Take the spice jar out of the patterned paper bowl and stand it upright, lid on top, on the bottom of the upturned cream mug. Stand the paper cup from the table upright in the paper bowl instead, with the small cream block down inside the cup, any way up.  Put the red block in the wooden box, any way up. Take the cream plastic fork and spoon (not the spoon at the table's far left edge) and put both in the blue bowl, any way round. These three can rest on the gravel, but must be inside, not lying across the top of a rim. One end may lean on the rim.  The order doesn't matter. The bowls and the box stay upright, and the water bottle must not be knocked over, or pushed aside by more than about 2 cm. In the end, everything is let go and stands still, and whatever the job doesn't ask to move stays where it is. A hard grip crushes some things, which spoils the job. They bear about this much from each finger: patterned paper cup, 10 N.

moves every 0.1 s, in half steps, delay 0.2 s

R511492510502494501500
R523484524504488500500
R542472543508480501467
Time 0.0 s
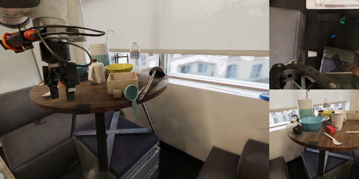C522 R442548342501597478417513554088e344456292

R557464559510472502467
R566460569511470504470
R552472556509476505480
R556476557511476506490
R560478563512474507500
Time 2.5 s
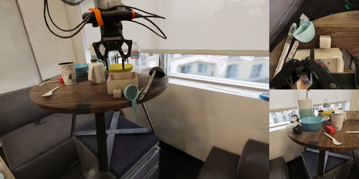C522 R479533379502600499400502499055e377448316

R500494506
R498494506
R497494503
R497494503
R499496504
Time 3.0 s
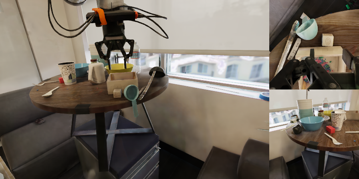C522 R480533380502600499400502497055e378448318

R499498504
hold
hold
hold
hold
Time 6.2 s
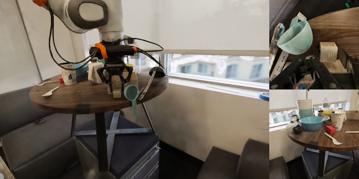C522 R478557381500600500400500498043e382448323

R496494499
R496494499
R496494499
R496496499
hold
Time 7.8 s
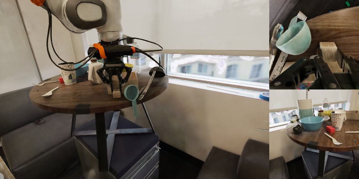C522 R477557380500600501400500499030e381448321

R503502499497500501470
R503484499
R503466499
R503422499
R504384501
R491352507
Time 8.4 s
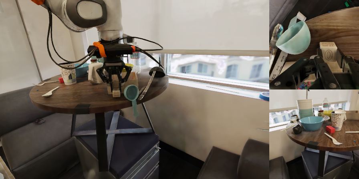C522 R477555380499600500400499499030e380448321

R478336513
R450350532
R426370551
R416414560
R415448562
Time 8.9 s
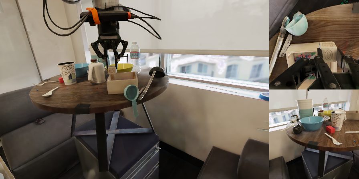C522 R473530384499600500400499500030e376448317

R419474557
R440486540
R439492539
R432496541
R421496547
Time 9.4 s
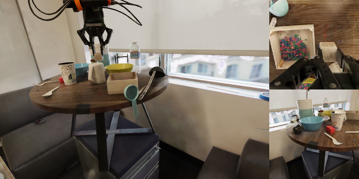C522 R459521396499600499400499500030e372447314

R430498540
R427498541
R425498542
R417496550
R427496541
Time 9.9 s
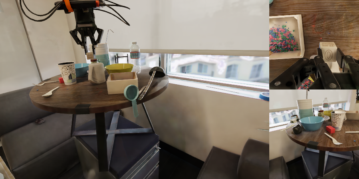C522 R448520404501600498400501500030e370447314

R424498544505498504490
R421498547505500504490
R412498553505500504490
R424498544505500504490
R423500546505500504490
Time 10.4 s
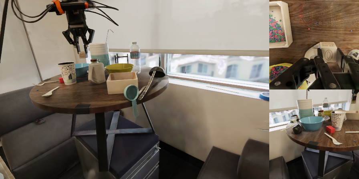C522 R436520413502600498400502499030e369447314

R422500548506500507490
R415500556506500507490
R429500548504500506490
R434500550504500506490
R441502551504500506490
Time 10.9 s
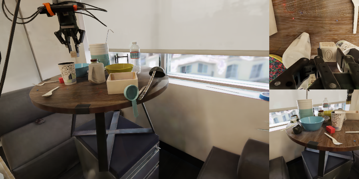C522 R423519422502600498400502499030e368447315

R445500550504500506490
R450500550504500506490
R457498546504500506490
R466498541504500506490
R472498536504500506490
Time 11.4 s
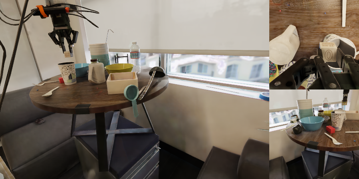C522 R413520427502600498400502499030e367447317

R475498533504500506490
R476498531504500506490
R474498531504500506490
R474498531504500506490
R474498531504498506490
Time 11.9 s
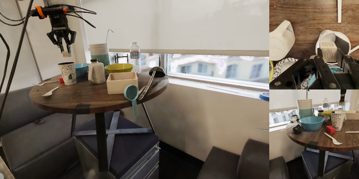C522 R409520431502600498400502499030e367447319

R480498527504498506490
R485498522504500506490
R488498521504500506490
R489498519504500506490
R489498519504500506490
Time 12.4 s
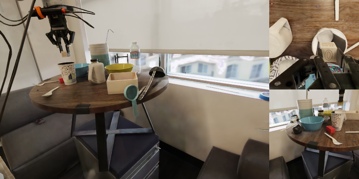C522 R407519432502600498400502499030e368447320

R489498519504500506490
R492500516
R496500511
R500502506
R503500503
hold
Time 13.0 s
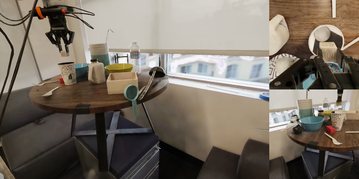C522 R405519434500600499400500499030e368447321

hold
hold
hold
hold
R496508499
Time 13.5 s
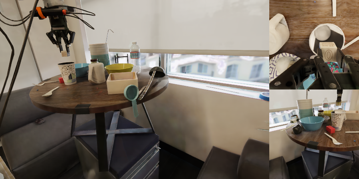C522 R406519435499600500400499499030e368447321

R494516498
R492538497
R489560494
R492580493
R493584491
R495568492
R495558492
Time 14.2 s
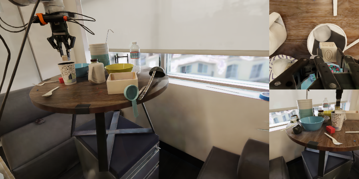C522 R405527435499600500400499499030e368447321

R496548492
R496544492
R496540492
R496528492
R496524492
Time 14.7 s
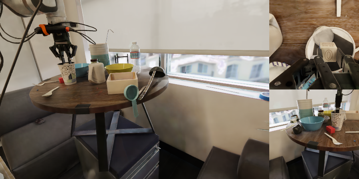C522 R405536435499600500400499499030e369447323

R496522492
R496524494
R496526494
R496522494
R496520494
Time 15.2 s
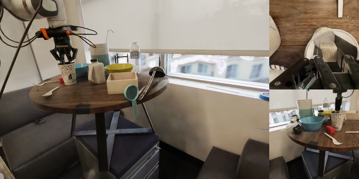C522 R405540435499600500400499499030e369447323

R496516494
R496514494
R496510492
R496508492
R496508494
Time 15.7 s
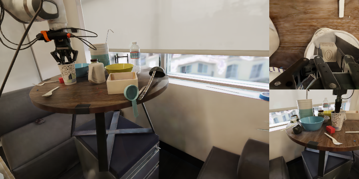C522 R405542435499600500400499499030e369447324

R498506495
R498506495
R498502495
R498500495
R499498497
R499496497
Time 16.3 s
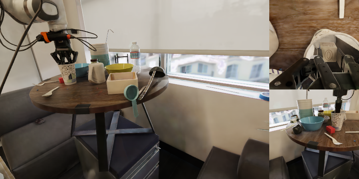C522 R405544435499600500400499499030e369447324

R501496498
R501496496
R501496496
R501498496
R503500497
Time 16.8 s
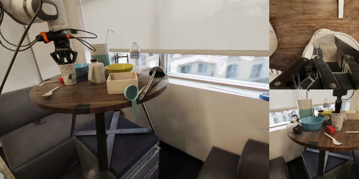C522 R404543435499600500400499499030e369447324

hold
R503500499498500499514
R500500500498500499506
R500500500500500500506
hold
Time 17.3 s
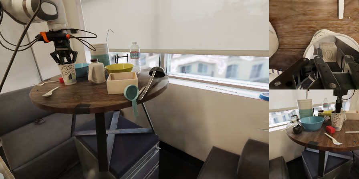C522 R404543434499600500400499499033e369447323

hold
hold
R500486500
R500472500
R498434493498496499500
R497402486498494499500
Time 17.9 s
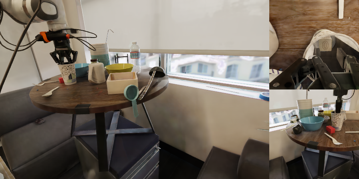C522 R404543434500600501400500499036e369447322

R491402460498492499505
R485418437498490499505
R481442420497488501500
R478476409497488501500
R479506401497488501500
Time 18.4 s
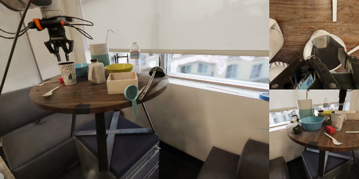C522 R403529430500600501400500498041e366447315

R478524398497488501500
R484524417497490501500
R487526427499490502500
R489524436499490502500
R493524444501490503500
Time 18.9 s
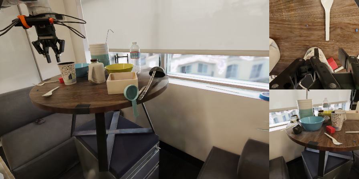C522 R399529415501600500400501495041e361449302

R494522453501492503500
R497516463502492501500
R498512471504492501500
R499510478504492501500
R501510481504492501500
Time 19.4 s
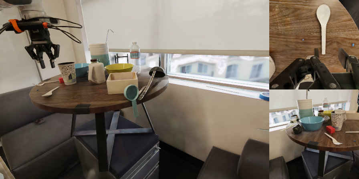C522 R397534406500600498400500493041e358452294

R502510484504492501500
R501510485504492501500
R502508488504494501500
R503504492504494501500
R505500498504494501500
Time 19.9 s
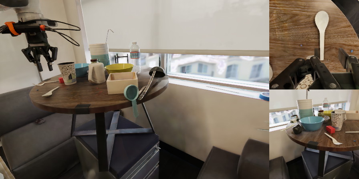C522 R396536402500600498400500492041e357453291

R506498500504494501500
R506496502504494501500
R506496502504494501500
R505496504504494501500
R503498503502494501500
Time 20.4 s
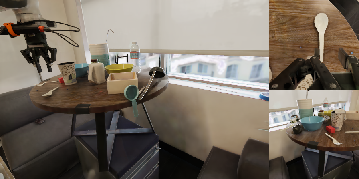C522 R396537401500600499400500492041e356454289

hold
hold
hold
hold
hold
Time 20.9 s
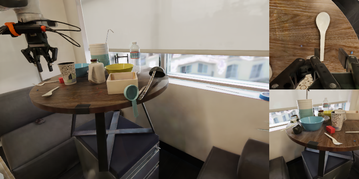C522 R396536401500600500401500489041e357454289

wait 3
R504512500
R503524499
R503552499
R503576499
R503568499
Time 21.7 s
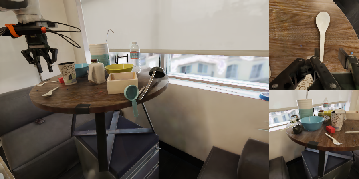C522 R396538402500600500401500489041e357454289

R502568501
R503562503
R503558503
R504552501
R504536501
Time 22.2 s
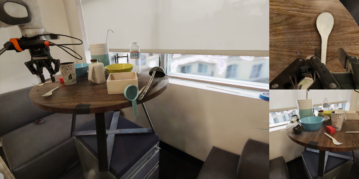C522 R396550401500600500401500489041e358453291

R503528503
R505524504
R505524504
R503524503
R503524503
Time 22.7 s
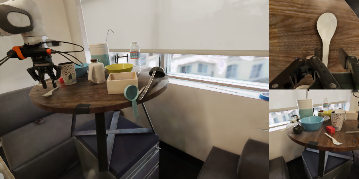C522 R396557401500600500401500488041e359452293

R503522503
R503520503
R504518501
R504512501
R503508503
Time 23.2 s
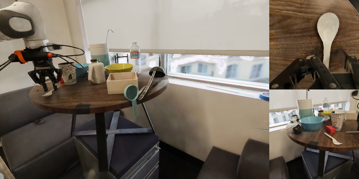C522 R396560401500600500401500488041e359452295

R505506504
R505504504
R503504503
R503504503
R503502503
R503500503
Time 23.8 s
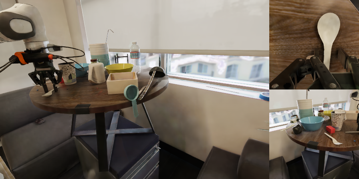C522 R396561401500600500401500488041e360451295

R503496503
R504496501
R502496501
hold
hold
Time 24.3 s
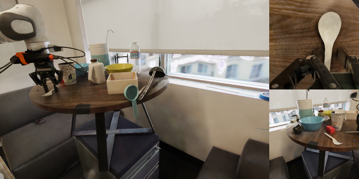C522 R396562401500600500401500488041e360451296

R501500498500500500460
R501500498500500500460
R501500498500500500463
R501500498500500500474
R501500498500500500483
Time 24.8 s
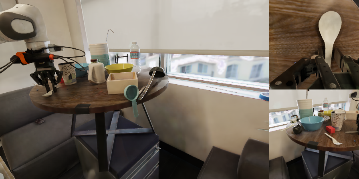C522 R396561402500600500401500489022e360451296

R501500498500500500488
R501500498500500500488
R496488500500502500488
R492476505500504500490
R473444520500512500490
R454416532500518500490
R434394552500524500490
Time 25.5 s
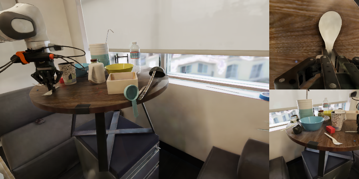C522 R397560402500600500401500490012e360451296

R419382568499526502490
R423398576500526504490
R433420582500526506490
R445442584497524508490
R456468567495518509490
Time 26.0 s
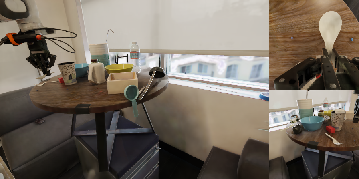C522 R389542413503600502400503504012e359451298

R464484574495516509490
R471490583495518509490
R473492595495518509490
R475494578495514507490
R483498581495514507490
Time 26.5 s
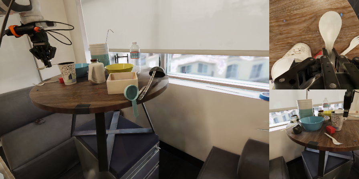C522 R386535426503600502401503516012e361448308

R490500586495516507490
R495498594496518505490
R494500579494514504490
R501502579495514502490
R507502584495516502490
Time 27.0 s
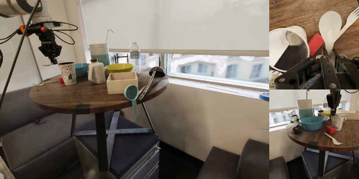C522 R386534441501600502403500525012e365447322

R513500590495518502490
R509500574495514502490
R515500574495512502490
R521500576495514502490
R528500585495516502490
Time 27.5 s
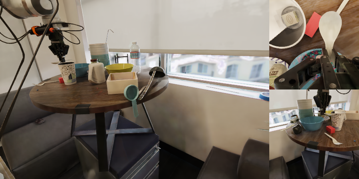C522 R390535455501600502406500534012e371449336

R519500569495512502490
R521514570495512502490
R521524570495512502490
R521528565497512503490
R512540549497510503490
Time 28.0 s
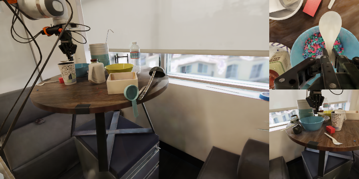C522 R397535468501600502409500542012e376453348

R503544533497506503490
R494544521
R490538515
R488524515
R488520510
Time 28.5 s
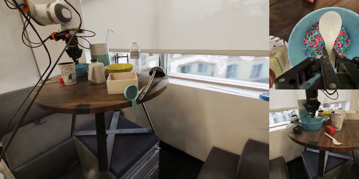C522 R401543474500600499411500546012e379457357

R488520510
R486522508
R487524506
R488524504
R486522503
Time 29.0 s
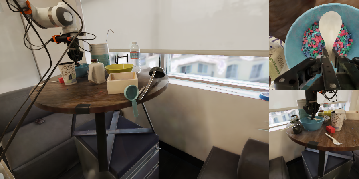C522 R401546475500600499411500547012e380458359

R487520501
R487516501
R487512501
R487510501
R487508501
